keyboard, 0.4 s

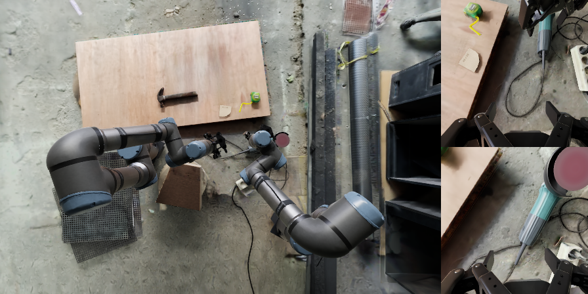R 183 1184 70, 0 100 0, 69 -1 -73, 88. L -30 1112 57, 26 96 13, 41 1 -91, 87. Camera 1331, -1 100 4, 100 1 0

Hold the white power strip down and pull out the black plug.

R> d40 f11 s100 e7 L> d57 f44 s85 i3 q2 l6
